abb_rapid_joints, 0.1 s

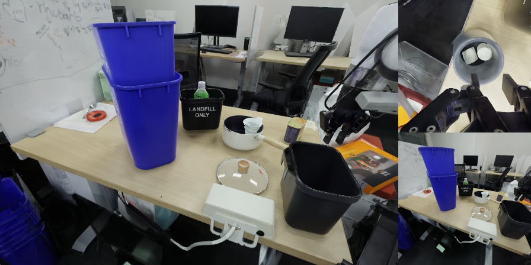R joints 3 -9 -21 -158 -5 151 23, 379 -115 151, 3 1 -100, 62 78 2, 35. Camera 258 510 469, 65 -54 -53, -62 -78 3
MoveAbsJ [3.0,-8.5,-21.3,-157.8,-4.9,150.8,23.5], vmax, fine, tool0;
g_MoveTo 35.2;

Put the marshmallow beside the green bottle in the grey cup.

MoveAbsJ [2.3,-9.9,-21.1,-158.0,-6.7,148.3,25.6], vmax, fine, tool0;
g_MoveTo 35.3;
